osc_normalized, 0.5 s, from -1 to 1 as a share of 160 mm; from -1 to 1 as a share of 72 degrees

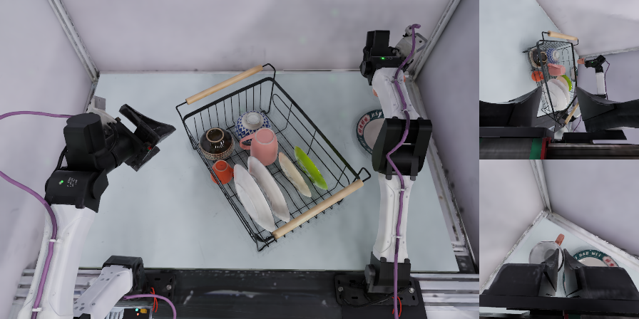R 604 -440 133, 45 -76 -47, -85 -52 1, 9. L 269 214 298, 82 -37 -44, 17 -58 80, 75. Camera -176 13 958, 51 3 -86, 2 -100 -2

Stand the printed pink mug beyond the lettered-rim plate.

[-0.001, 0.003, -0.008, -0.001, 0.001, 0.002, 1.00, 0.000, 0.000, 0.002, 0.000, 0.000, 0.000, -0.77]
